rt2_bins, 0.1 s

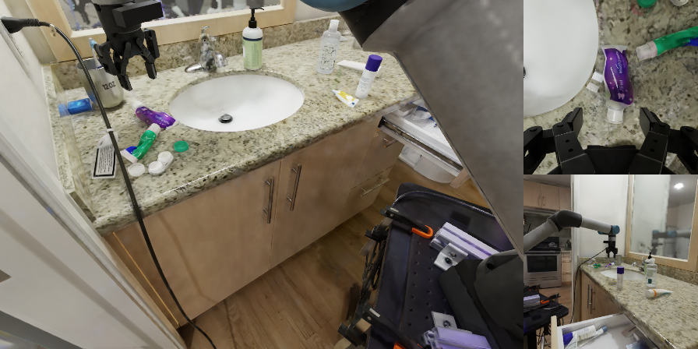R 458 701 102, 0 -1 -100, -86 52 0, 64. Camera -130 425 377, 70 -3 -71, -1 -100 3

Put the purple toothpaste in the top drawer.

0 125 130 118 128 128 132 63
